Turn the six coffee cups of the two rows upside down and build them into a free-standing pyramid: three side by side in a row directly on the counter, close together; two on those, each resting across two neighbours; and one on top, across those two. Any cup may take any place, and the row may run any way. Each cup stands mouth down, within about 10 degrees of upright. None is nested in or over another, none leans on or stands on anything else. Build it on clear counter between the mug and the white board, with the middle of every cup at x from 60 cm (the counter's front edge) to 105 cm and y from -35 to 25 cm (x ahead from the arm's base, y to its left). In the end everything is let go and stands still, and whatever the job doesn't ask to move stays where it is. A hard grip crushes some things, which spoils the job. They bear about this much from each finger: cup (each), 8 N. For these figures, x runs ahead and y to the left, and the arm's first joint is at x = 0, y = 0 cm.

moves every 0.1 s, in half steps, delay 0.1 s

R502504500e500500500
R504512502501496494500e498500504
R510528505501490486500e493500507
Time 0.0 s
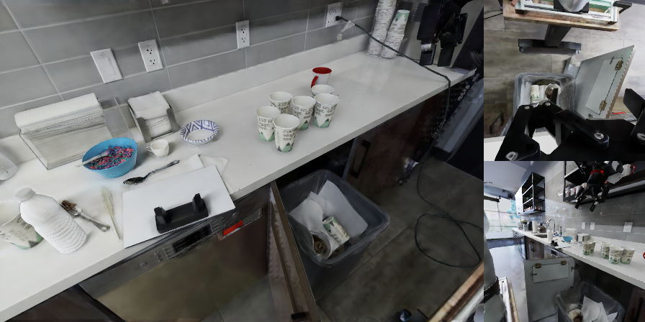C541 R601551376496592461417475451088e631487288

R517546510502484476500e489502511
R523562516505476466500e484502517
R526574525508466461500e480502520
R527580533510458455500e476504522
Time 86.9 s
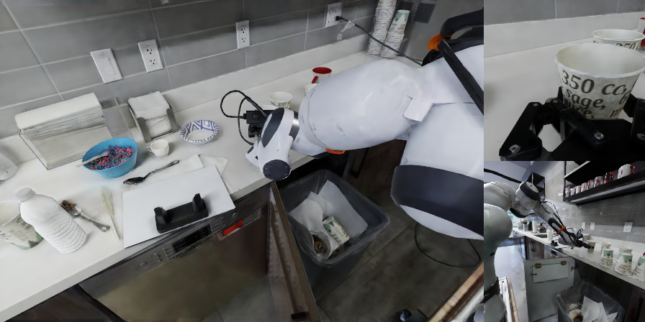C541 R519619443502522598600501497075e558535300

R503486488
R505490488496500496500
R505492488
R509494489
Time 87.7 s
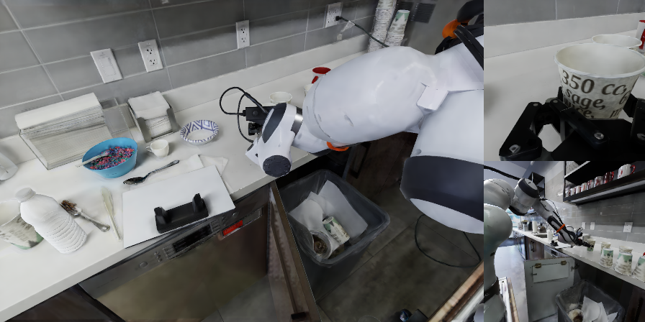C541 R519616441503523597600500497075e560532299

hold
hold
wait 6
R513476495
R525452486
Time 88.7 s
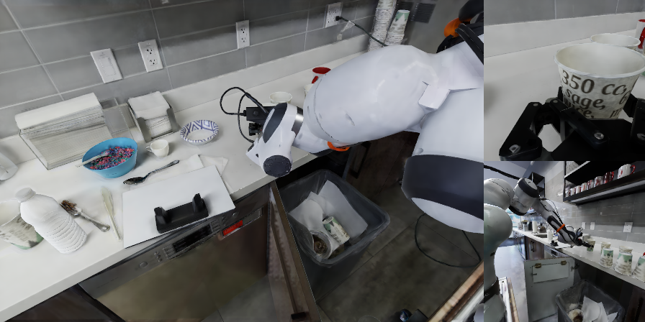C541 R520616441503523597600500497075e560531299

R555426491
R581410496
R608408507
R623410512
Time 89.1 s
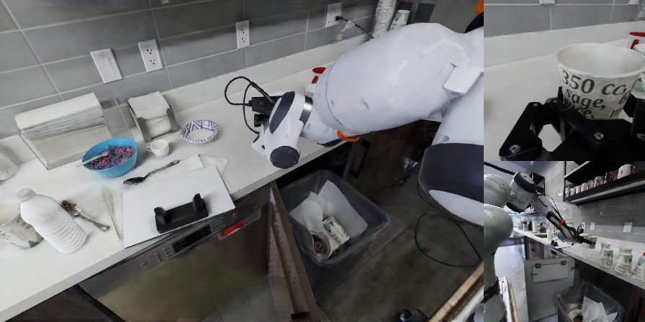C541 R527606442504521598600499496075e563525296

R617428512498496498500
R604442508503494492500
R588452505505494486500e550444501
R554468499505494490500e536460500
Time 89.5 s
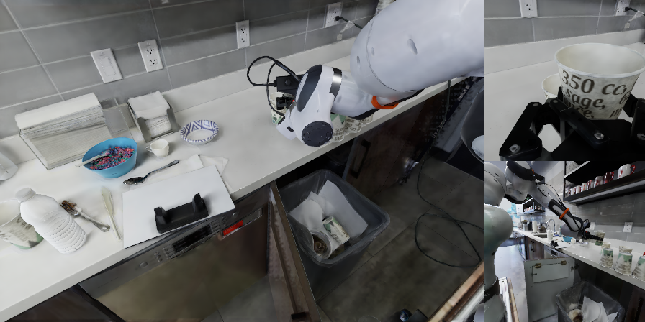C541 R545594446505521598600495496075e570516297

R552464501512492485500
R558458506516492479500
R573452511520490476500
R556460507516492481500
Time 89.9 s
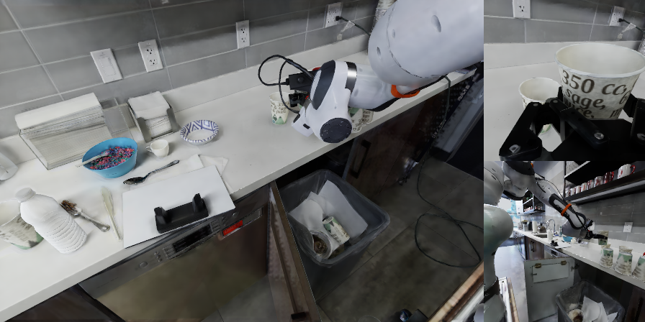C541 R556591447505517598599485498075e573512297

R558462508516492481500
R560460508518492480500
R569456509520492476500
R554462505516492481500
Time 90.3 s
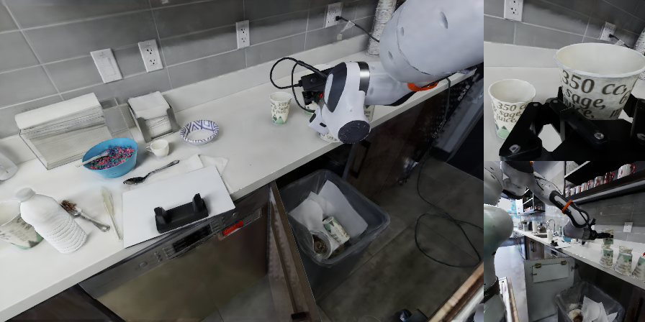C541 R567587449506510599596473497075e574511296

R556464503518492482500e514486499
R558464504518490478500
R570464505520490476500
R552470503516492481500
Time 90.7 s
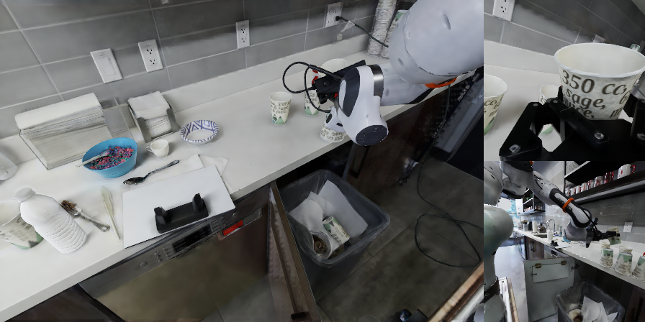C541 R579584450506502600592461495075e575510296

R554474503518494478500
R558474506521492472500
R552476507521492472500
R554480507524494464500
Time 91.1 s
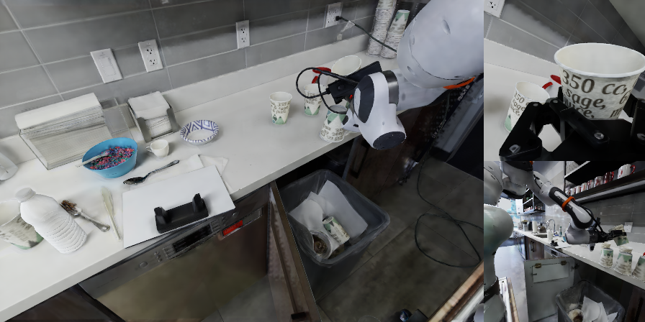C541 R590581450506494600587452492075e574511297

R549482509526496456500
R527486509520502420500
R507490511511510385500
R489488513504514360500
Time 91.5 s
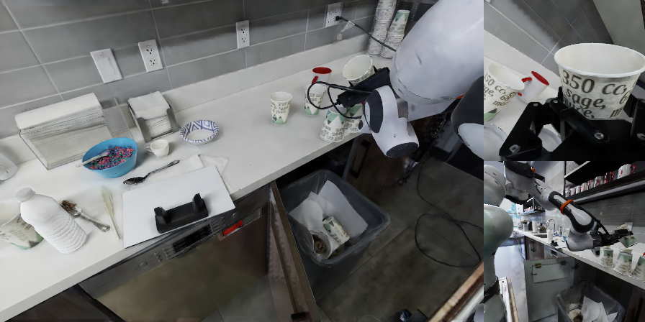C541 R600581449506485599571431485075e569517297

R479484512503518348500
R471484513501520343500
R468484515502522341500e418672460
R468486517500522339500e429682465
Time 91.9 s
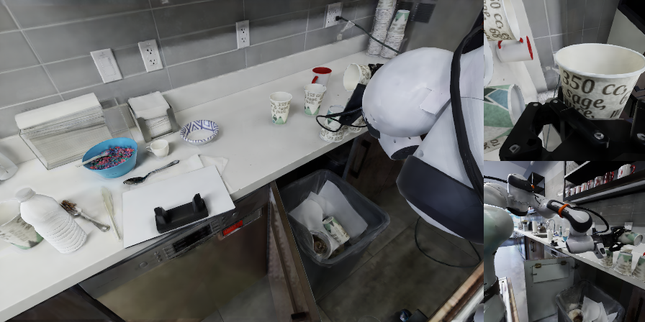C541 R602580448505483598505402483075e558532293

R470488517500524339500
R472488517500524339500
R472490515500524339500
R470494515500524337500e481664486
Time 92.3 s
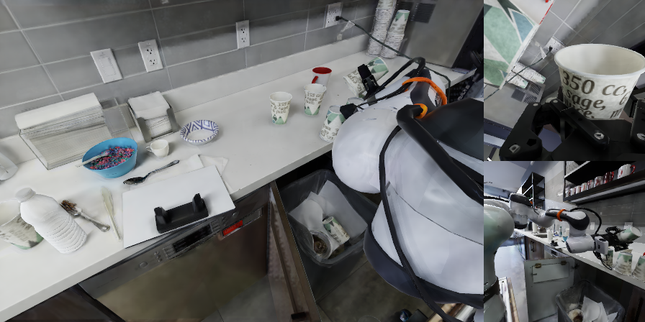C541 R602579449506483598432427491075e551552288

R470496515498524337500e493650489
R489498527500516381500
R510498541499508428500
R529508555500502462500e510500565
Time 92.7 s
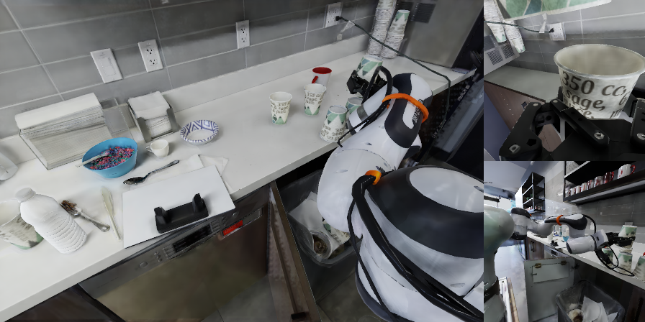C541 R601579449504480598401486502075e549569287

R540518564498500478500e512470584
R536522566497498486500
R526532559497496492500
R509536549496496496500e516434564
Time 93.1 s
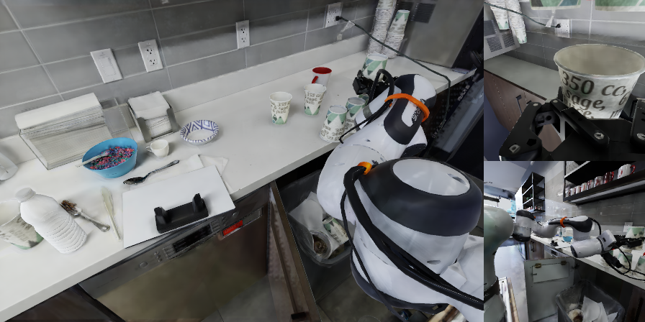C541 R609580454505478598400497504075e550571294

R496538540496494496500e515428554
R493532533496494498500
R491524529
R489520525
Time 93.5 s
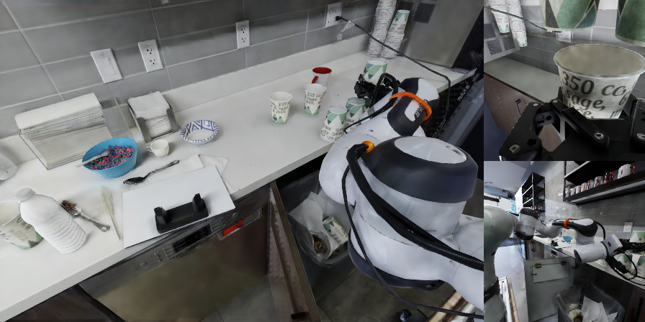C541 R612585457504480598400499503075e551568299

R488522525e513444533
R486522523e513448531
R488520523
R488516521
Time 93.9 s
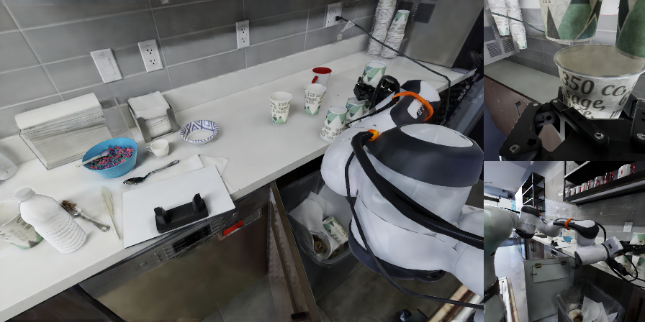C541 R613588458503480598400499503075e551565301

R488512521
R486508521
R486506521
R486506521
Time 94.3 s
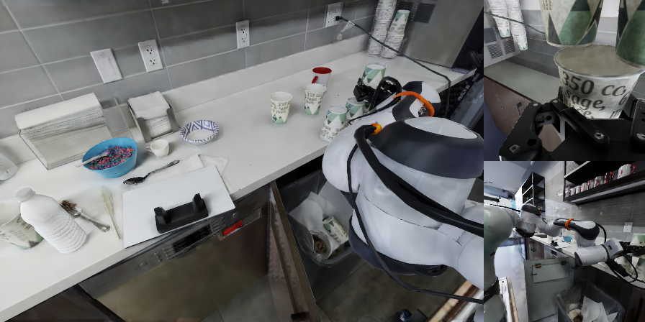C541 R613589458503480598400499503075e552563302

R486506521
R488506521
R492504517
R497502514
R497500506
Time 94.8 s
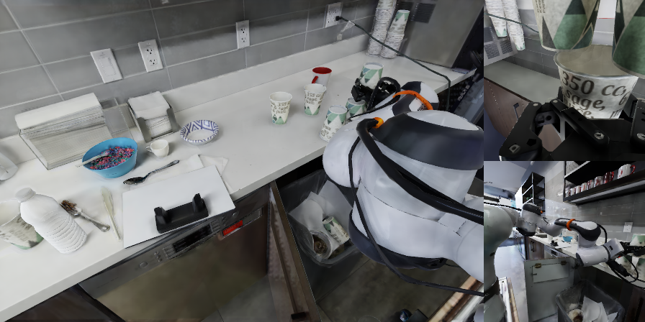C541 R611589460502480598400499502075e552562304

R496502502
R496504498
R496506496
R498504496
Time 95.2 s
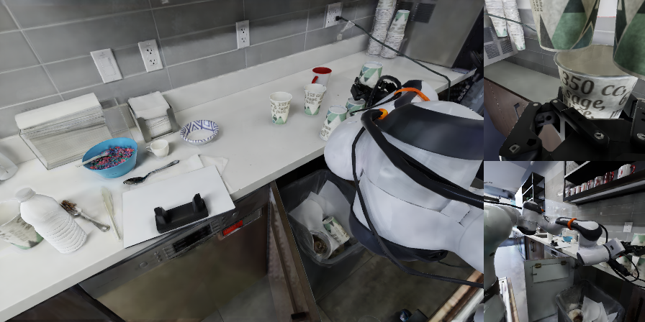C541 R611589461502480598400498502075e553560305

R498502496
hold
hold
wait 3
R498500496500500498513
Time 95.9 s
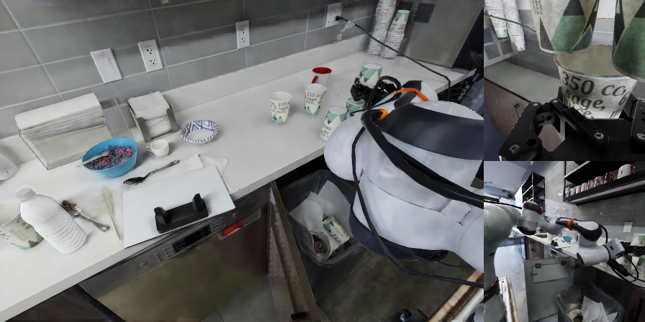C541 R611589461502480598400498502075e553560305

R500500496500500500513
R500500496500500500511
hold
hold
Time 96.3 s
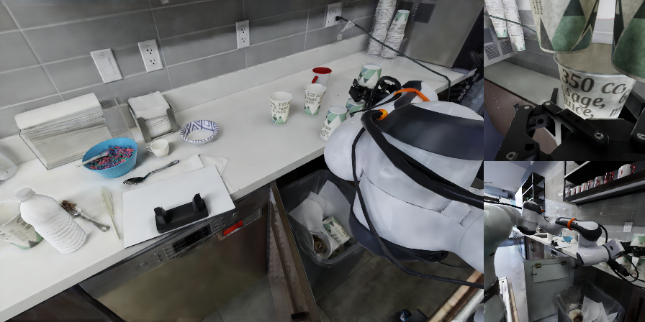C541 R611590461502480598400499502088e553560305

hold
hold
hold
hold
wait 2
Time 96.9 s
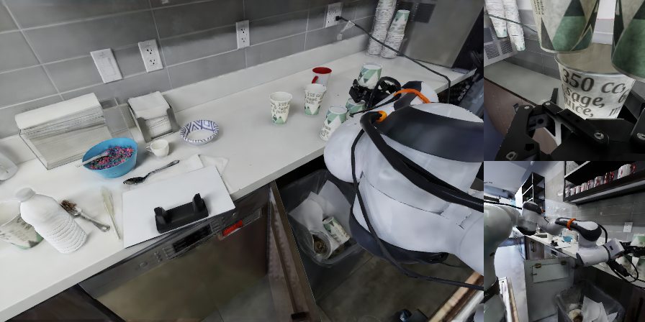C541 R611590460502480598400499502088e553560304

R498498482
R498496464
R492490435
R488484414
R488484422e487472426
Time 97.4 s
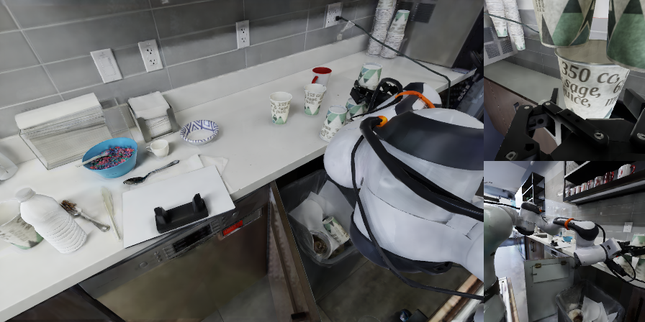C541 R610589456502480598400499502088e552560300

R473482425497500506500e492456423
R459482430497500514500
R449480431494500520500
R461488446492502517500
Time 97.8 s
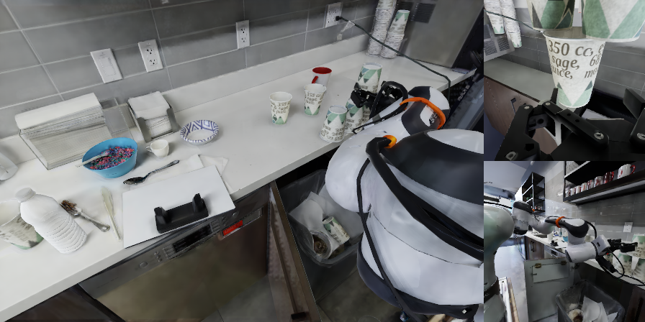C541 R605586445500481598400499499088e549559288

R452492461490502523500
R442498474485502529500
R427498483483502534500
R441500490485502529500
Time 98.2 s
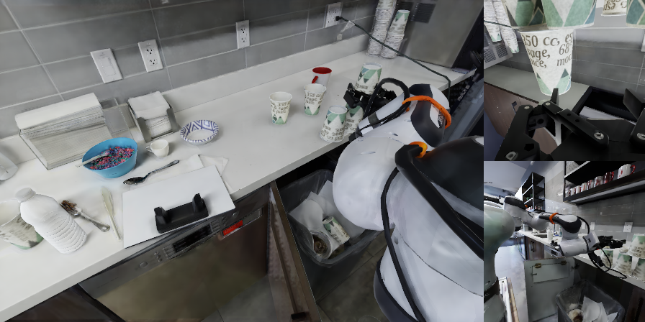C541 R596584439500484599401490498088e550553278

R432502499483502530500
R427508507483502532500
R414508514480502536500
R430506515485502531500
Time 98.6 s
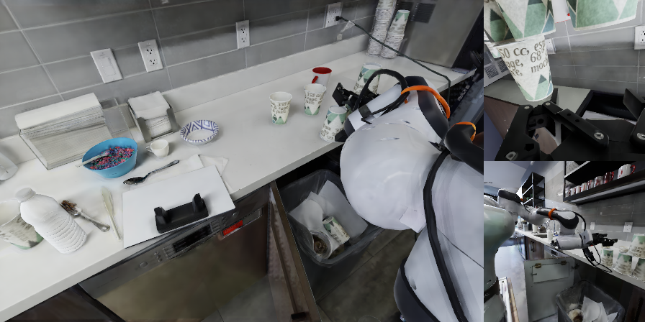C541 R585584437500490600403477498088e552545274

R426506519485504531500
R424508521483506532500
R411510525480506536500
R427506523485504529500
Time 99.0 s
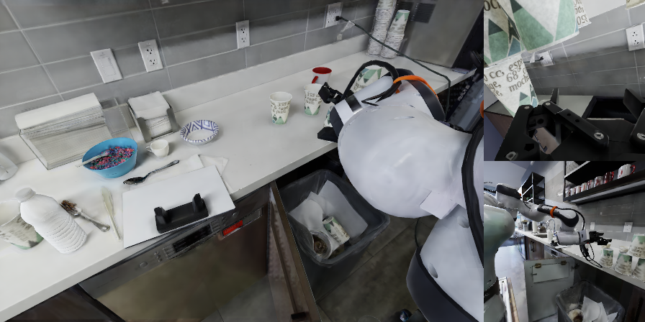C541 R574586438501497600407464500088e553540274

R427508529483504528500
R428512535483506530500
R415518542481506532500
R430516539484506525500
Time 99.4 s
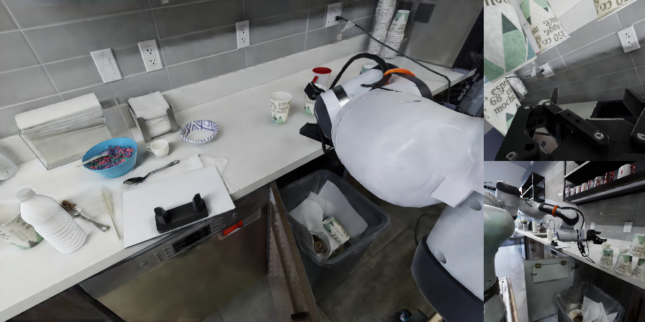C541 R563586439501503600413451503088e554537276

R425520543481506528500
R423524545477506534500
R425524543477504532500
R427522543476506538500
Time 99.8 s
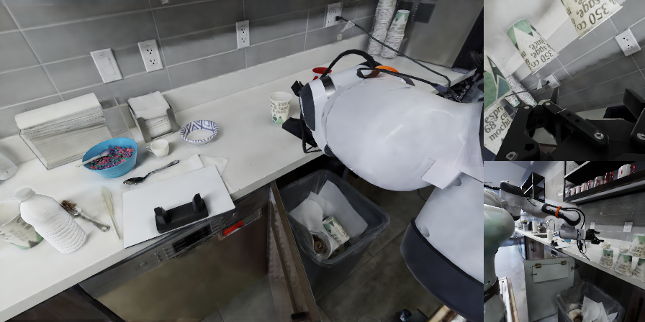C541 R552589443503509600421439508088e555537281

R431522543474508544500
R448516535478514576500
R463508527485518607500
R478502518491524630500
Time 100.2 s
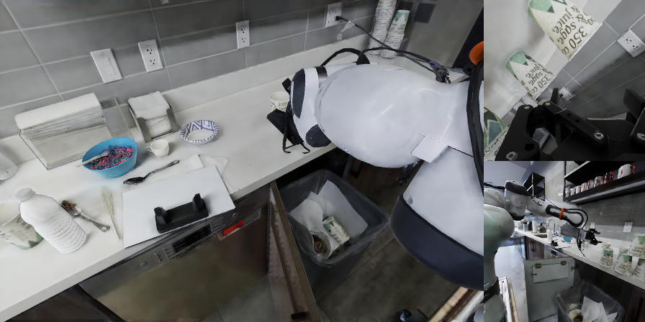C541 R545593447504518598440422517088e556535288

R485494513496528644500
R485486509499530649500
R489484505499532651500
R494484499499532653500
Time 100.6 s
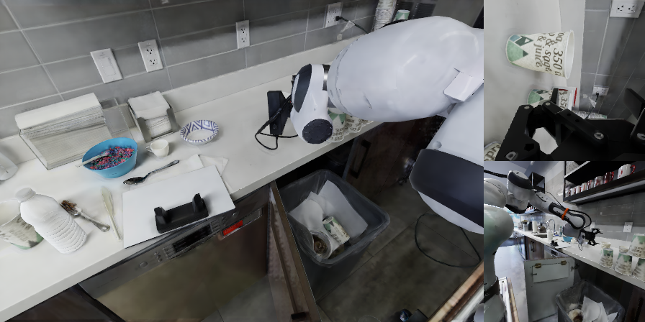C541 R543595449503521598504402521088e562526294

R496486498499534653500
R498484496501534653500
R498482496501534651500
R500482496501534651500e578432540
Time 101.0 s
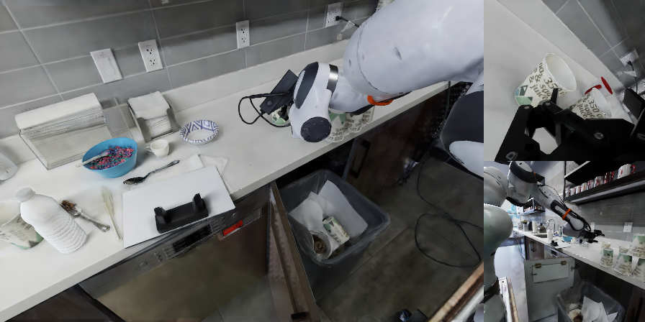C541 R543595450503522598572432513088e569518299

R500480496503532649500e577438538
R494508501502522607500
R487532505500514564500
R485536507501506534500
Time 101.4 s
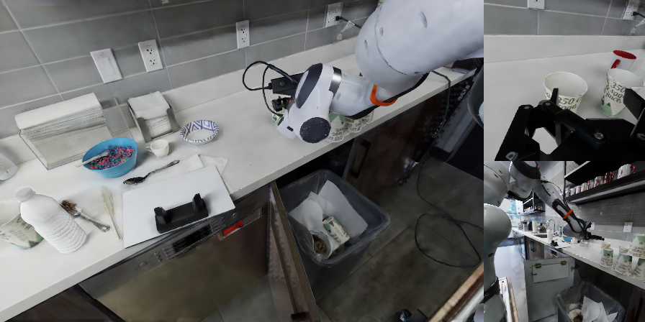C541 R542597450503523597599488500088e574514304

R477548512502504518500
R474552520503502512500
R471554527503500508500
R473550531503500506500
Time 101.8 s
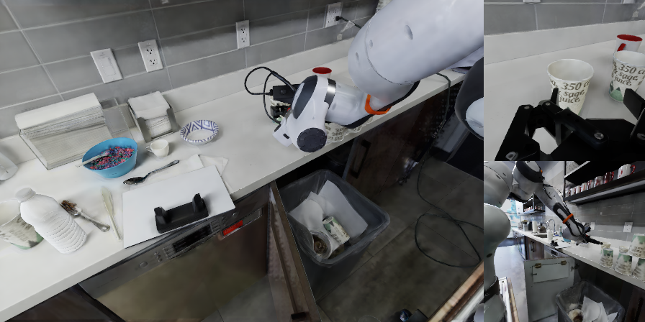C541 R540606448503524597600497498088e573517306

R475542532503502506500
R479526530503502506500
R479518528503502506500
R481512526503502506500
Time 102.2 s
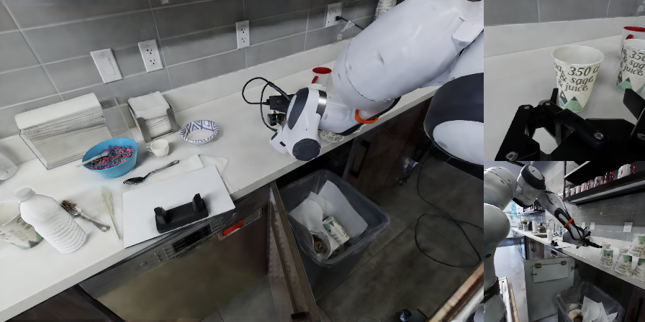C541 R538613450502524597600497499088e569522309

R482510524503504506500
R484510525501504506500
R484512523501504508500
R486512523501504508500
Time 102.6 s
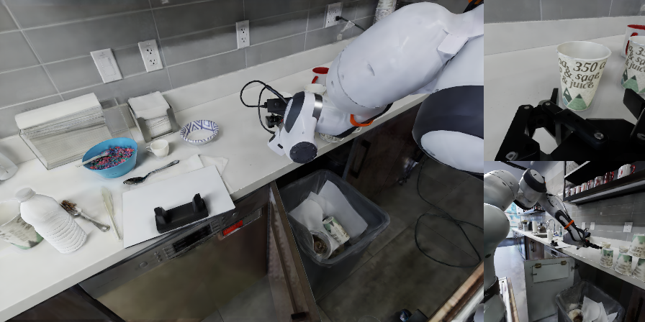C541 R536616451502524597600497499088e568525310

R486510523501504508500
R490506521501504508500
R490502519501504506500
R492498517501506506500
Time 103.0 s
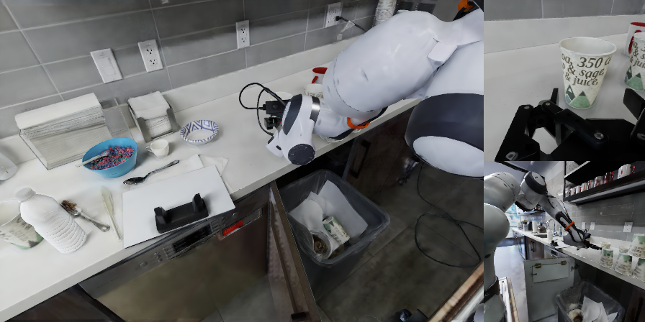C541 R535618452501523597600497500088e567527311

R492496515501506508500
R494496516501504506500
R494494516501504506500
R497496514502504504500
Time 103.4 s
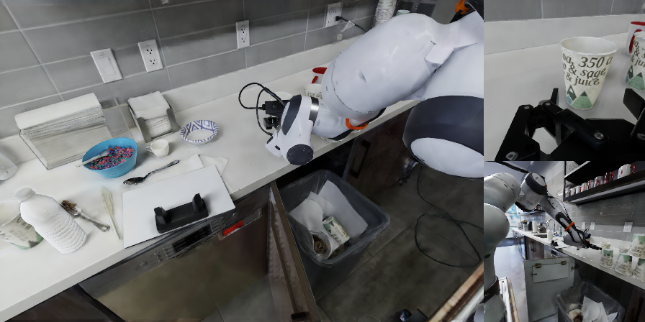C541 R535618453502523597600498499088e567527311

R497498510
R498500504
hold
hold
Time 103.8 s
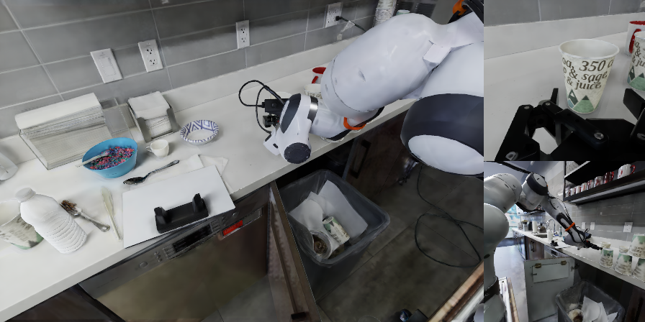C541 R534617454503523597600500497088e567528313

hold
hold
hold
R502504518
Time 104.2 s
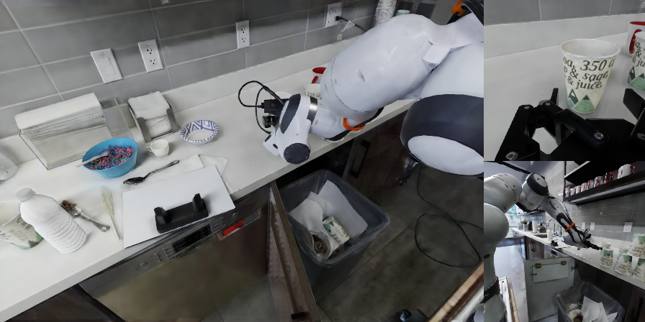C541 R534618454503523597600500497088e567528313

R504512537
R504520557
R501528568
R497526554
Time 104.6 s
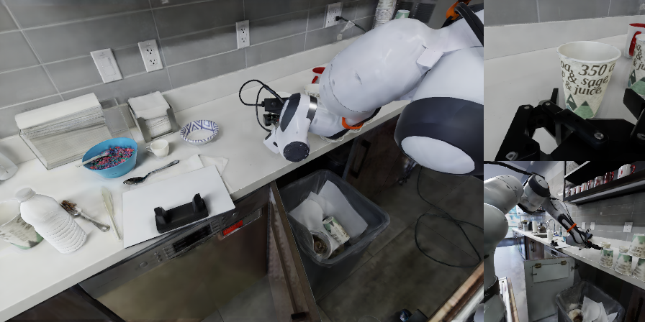C541 R535618459504521598600499496088e567530315

R491524547
R488522541496496502500
R487518535496496502500
R489516531494496501500
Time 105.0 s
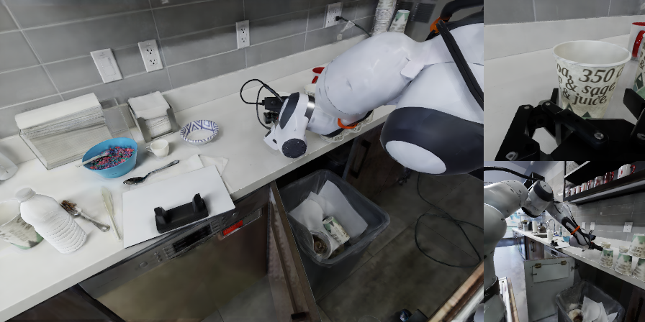C541 R536620466504521598600499496088e568536321

R492514521494496501500
R490512515494496501500
R491510507
R492510503
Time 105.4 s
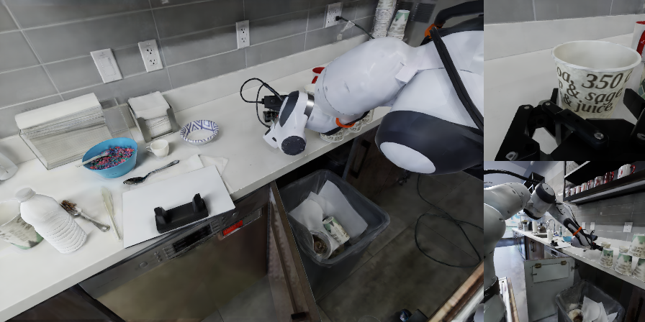C541 R536621469504521598600500496088e568538323

R492510501
R494510501
R496508502496498500487
R498504502498500500487
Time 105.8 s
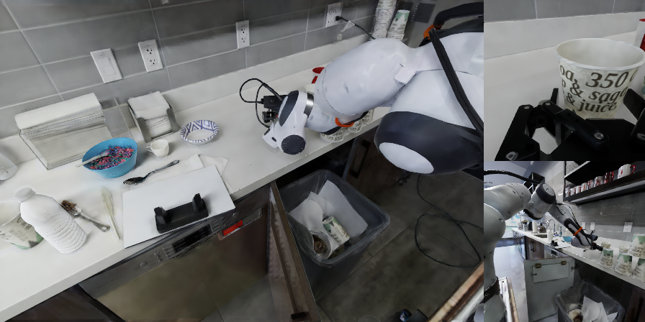C541 R535622469503522597600500497087e568539324

R500502500500500500489
hold
hold
hold
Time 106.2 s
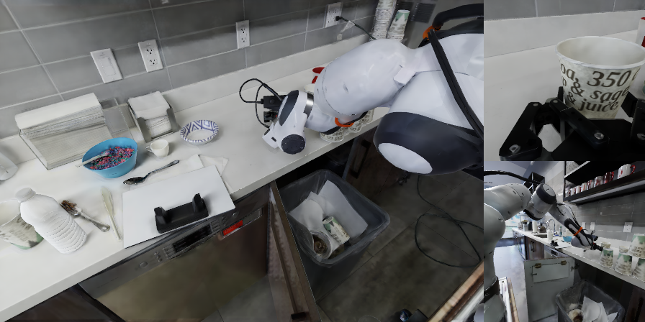C541 R535622470503523597600500497075e568539324

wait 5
R500476500
R500454500
R500456498
R501464494
R501478490
R503486490
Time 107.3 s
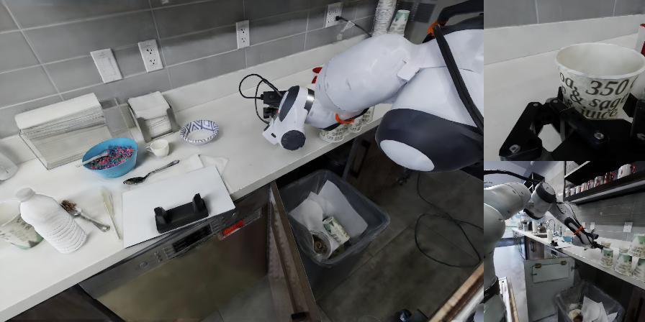C541 R534618471502522598600501497075e569538324

R505490488
R505490488
R505490488
R507494491
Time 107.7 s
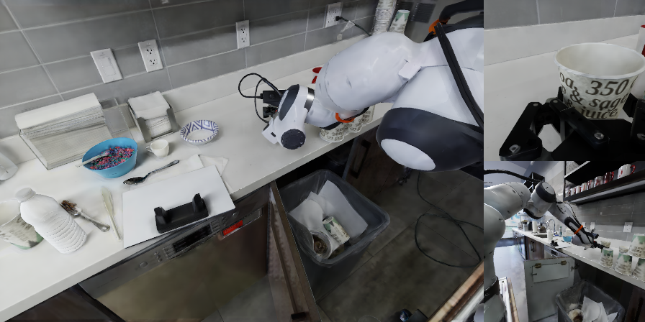C541 R534617471502522598600500498075e569537324

R507496491
R507500495
R504500496
hold
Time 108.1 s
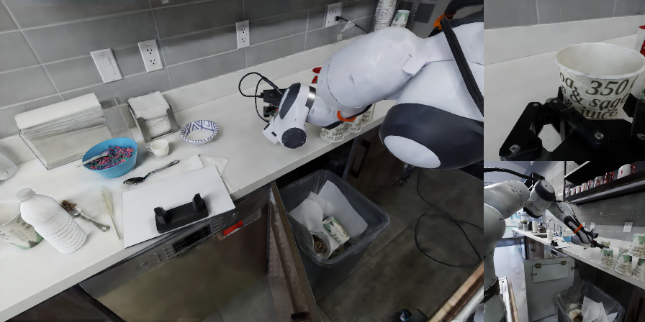C541 R535617470502523597600500498075e569536323

hold
hold
hold
R517480492
R532458479
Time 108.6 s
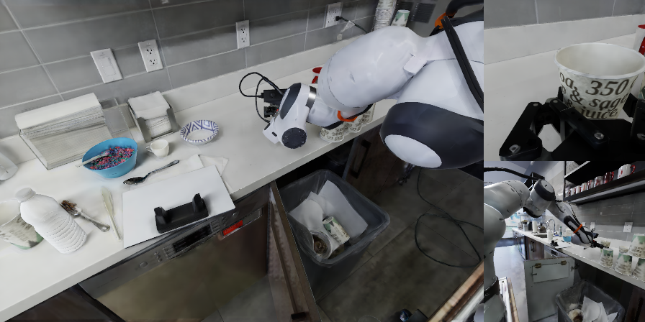C541 R535617469503523597600500497075e569535322

R560434466
R577418455
R594408447
R604406442
